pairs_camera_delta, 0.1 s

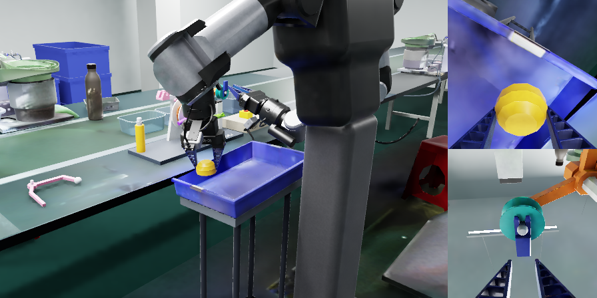R 31 -222 1508, -73 -47 49, -64 24 -72, 28. L -50 49 1179, 8 93 37, -97 -1 24, 56. Camera 473, 1 -94 -33

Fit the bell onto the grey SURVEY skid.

R: position x=+0 y=+0 z=+0 rotation rx=+0.0 ry=+0.0 rz=+0.0 grip=+1 | L: position x=-5 y=-1 z=+2 rotation rx=-0.4 ry=-1.0 rz=-0.3 grip=-40
